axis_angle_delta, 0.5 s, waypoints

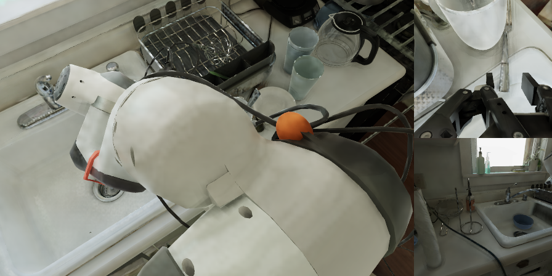R 378 -230 116, -39 -48 -78, -64 75 -15, 35. Camera 106 34 816, 28 -36 -89, -78 -63 0

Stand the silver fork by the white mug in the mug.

position: -1.5 -1.3 -9.1; rotation: 0.59 -0.69 -0.42 8.3; gripper: 3.6
